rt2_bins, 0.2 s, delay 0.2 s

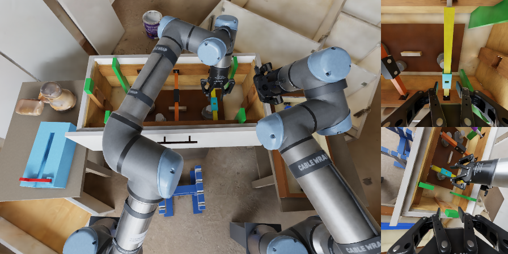R 558 -249 861, 38 15 -91, 83 38 41, 52. L 581 -102 732, -37 -1 -93, 7 -100 -2, 52. Camera 148 6 1476, 37 -1 -93, 4 -100 2

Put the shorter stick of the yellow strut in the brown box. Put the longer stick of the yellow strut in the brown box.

0 124 132 131 124 128 138 103 128 128 128 128 128 128 102
